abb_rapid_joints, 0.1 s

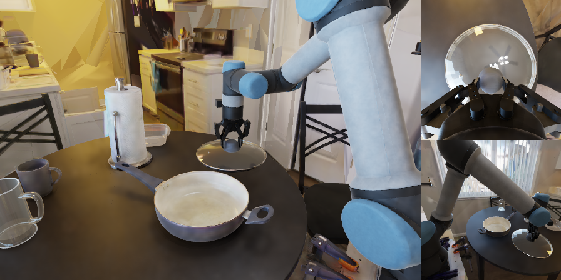R joints -213 -61 99 -127 -90 10, 589 -222 95, 0 1 -100, -68 -73 0, 52. Camera 131 583 528, 52 -75 -41, -82 -57 -1
MoveAbsJ [-213.0,-61.1,98.7,-127.3,-89.8,10.2], vmax, fine, tool0;
g_MoveTo 51.8;

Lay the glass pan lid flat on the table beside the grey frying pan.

MoveAbsJ [-213.5,-57.2,99.5,-132.2,-89.9,9.7], vmax, fine, tool0;
g_MoveTo 11.7;
